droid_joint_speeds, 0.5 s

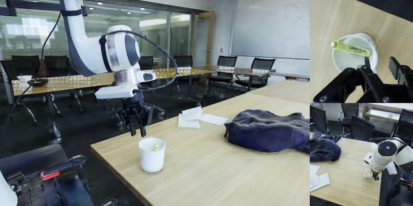R joints 11 18 3 -146 -39 162 28, 425 113 123, 7 -17 -98, -38 91 -19, 38. Camera 99 -389 413, 59 75 -29, 79 -62 1

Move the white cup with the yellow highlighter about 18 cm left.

[0.06, 0.14, -0.09, 0.06, -0.10, 0.09, 0.09, 0.57]
